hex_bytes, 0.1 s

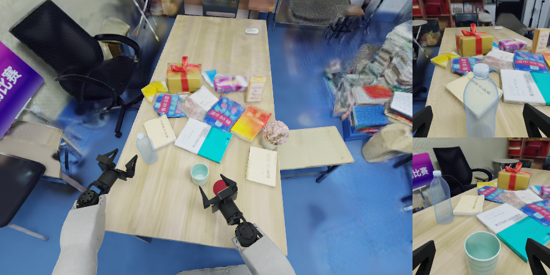R 17 728 280, -51 7 86, 86 -1 51, 89. L -329 723 399, 33 10 94, 94 0 -34, 89. Base. Head -5 56. Camera 944, 0 83 55, 100 0 0

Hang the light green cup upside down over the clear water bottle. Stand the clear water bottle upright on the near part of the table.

7CE80080680080080001B7C6800806800800800025800800800800800
